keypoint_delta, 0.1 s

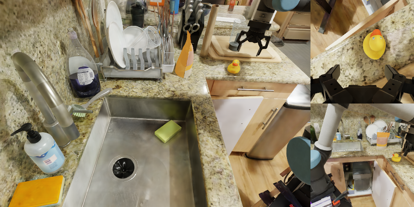R 498 410 851, -8 99 -13, -85 0 52, 85. Camera 663, 2 68 73, 100 -3 0

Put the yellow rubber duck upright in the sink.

R448501474520502536508502513
